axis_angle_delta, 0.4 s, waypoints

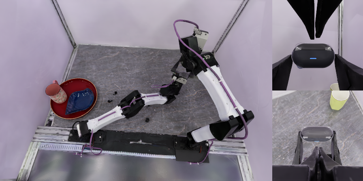R 360 -234 329, 80 -33 -50, -38 -93 0, 0. L 387 -243 280, 61 -25 75, -38 -92 0, 68. Camera -191 6 919, 50 3 -87, 7 -100 1

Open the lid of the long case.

right position: 2.8 -1.2 -1.8; rotation: 0.94 -0.28 -0.20 0.3
left position: 0.0 0.1 -0.2; rotation: -0.84 -0.03 0.54 0.7; gripper: 2.7
